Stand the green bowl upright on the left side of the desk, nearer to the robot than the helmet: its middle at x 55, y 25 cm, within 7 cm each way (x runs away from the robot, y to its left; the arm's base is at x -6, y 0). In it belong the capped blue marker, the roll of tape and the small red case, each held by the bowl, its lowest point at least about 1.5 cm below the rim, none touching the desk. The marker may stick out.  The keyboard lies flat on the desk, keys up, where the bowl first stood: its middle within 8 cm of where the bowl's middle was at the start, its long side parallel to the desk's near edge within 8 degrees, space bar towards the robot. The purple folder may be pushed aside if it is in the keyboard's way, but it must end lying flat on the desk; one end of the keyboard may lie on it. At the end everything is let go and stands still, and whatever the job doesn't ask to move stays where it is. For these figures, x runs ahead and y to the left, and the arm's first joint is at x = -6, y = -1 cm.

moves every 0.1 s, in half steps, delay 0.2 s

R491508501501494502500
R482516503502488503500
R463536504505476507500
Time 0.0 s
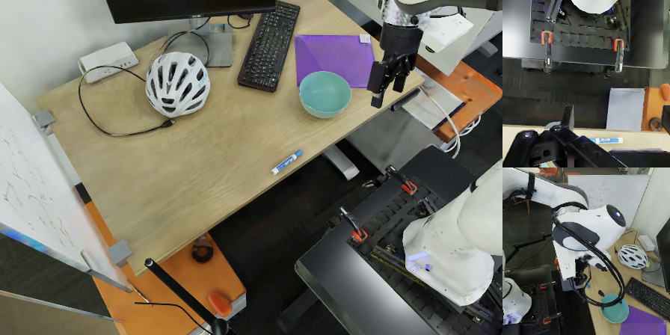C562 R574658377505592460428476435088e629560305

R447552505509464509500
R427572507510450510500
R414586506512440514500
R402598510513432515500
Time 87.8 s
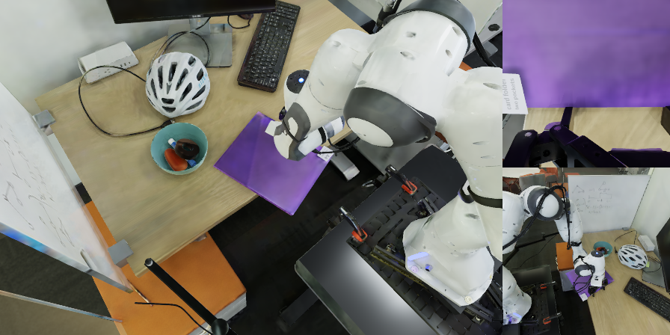C562 R542747414515597520418501558088e552593340

R460504484504504499500
R471506493
R482508498
R490510502
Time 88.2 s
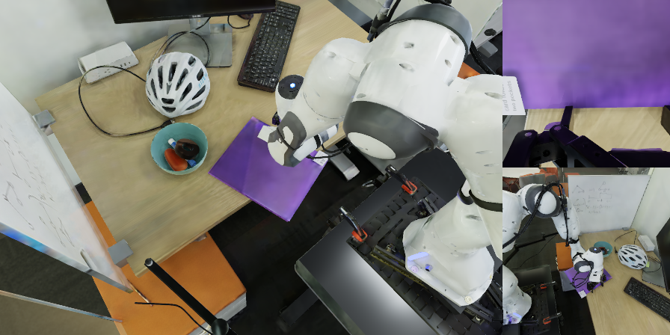C562 R536747410515597520418501557088e551593336

R495510506502506499500
R495510506502506499500
R495510506502506499500
R495510506
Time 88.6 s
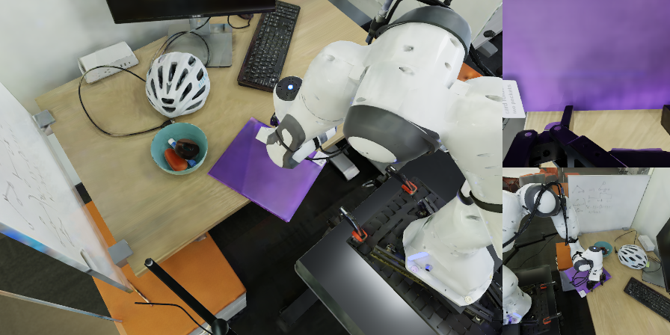C562 R535746409515597520418500557088e550593335

R495510506
R497510507
R500510503
R500508503
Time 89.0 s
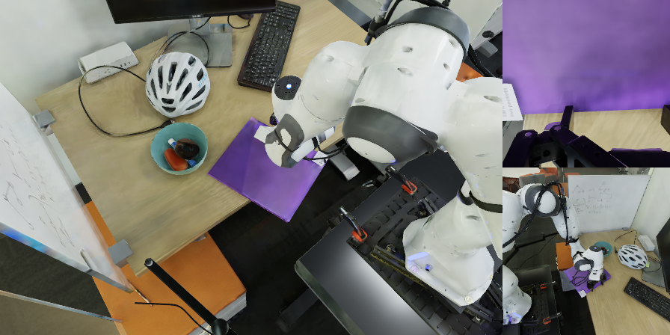C562 R534747410515597520420500559088e550593335

R501508502
R501508502
R500494500
R502480499
R504462485499486498500
R509444472496474498500
R517448444489454498500
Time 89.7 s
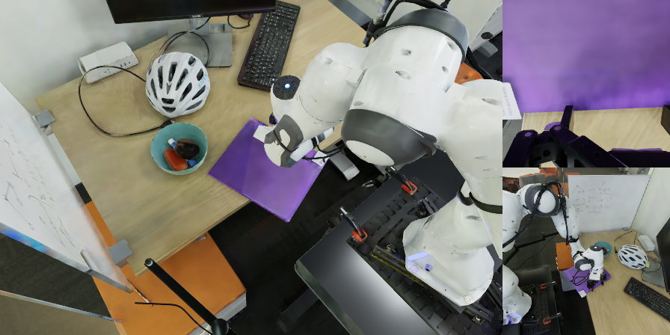C562 R534746410516597521420500560088e550593334

R527454423484440499500
R534462408481430501500
R533470401480422502500
R531474398478418503500
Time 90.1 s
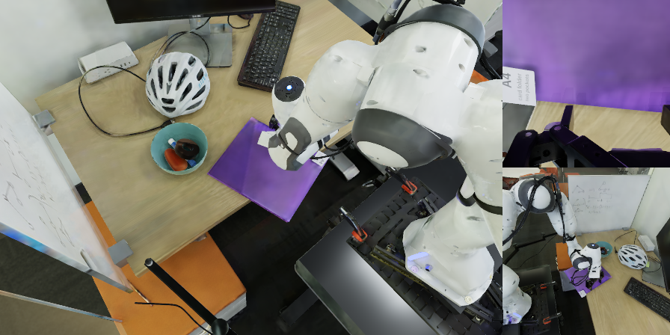C562 R535743405515597520410505543088e553589332

R531474401479416505500
R527472403479416505500
R528470405480416507500
R527470406480416507500
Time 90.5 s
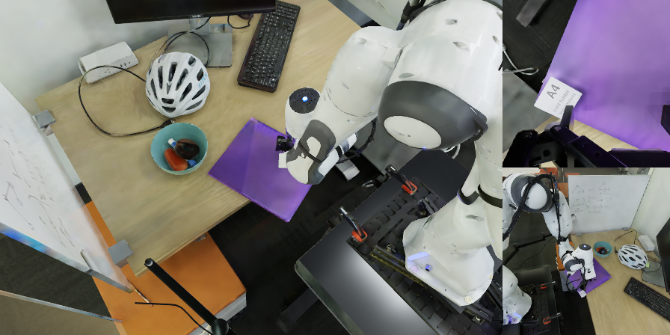C562 R540743391512598514401511507088e560582334

R527470406480416507500
R525472407480416507500
R525472410482416505500
R524478420483418507500
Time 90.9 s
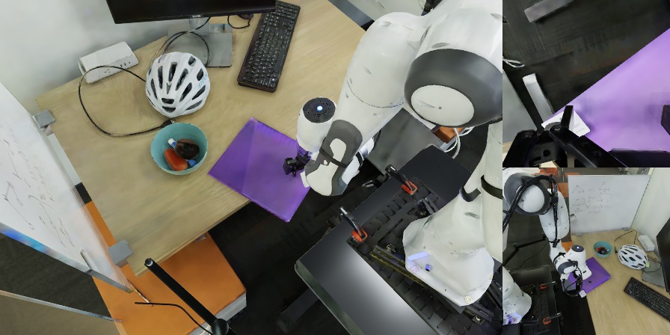C562 R544743377509599506406510467088e567578338

R523484428486422508500
R518492446486432508500
R514498461489442508500
R508500477491454509500
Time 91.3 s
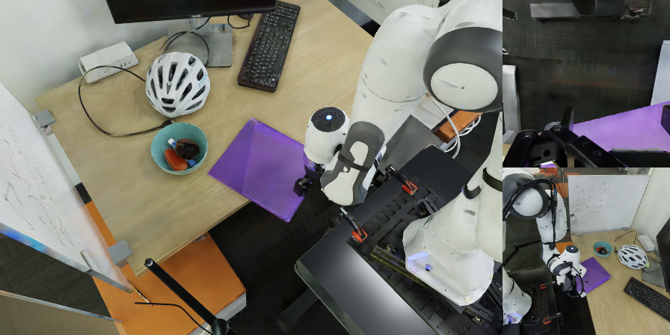C562 R548744364509600499425506434088e571576341

R504502488496464508500
R501500494497474507500
R497498495499482508500
R493496497499488508500
